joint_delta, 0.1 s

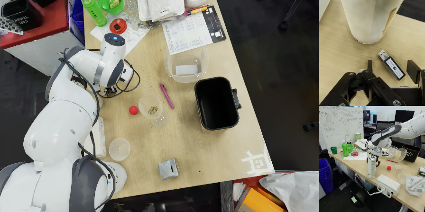R joints -2 74 7 -55 24 116 48, 721 124 20, -16 46 -87, 89 46 8, 60. Camera 386 -284 825, 29 17 -94, 3 -99 -17

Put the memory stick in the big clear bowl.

R500503502501500513489495
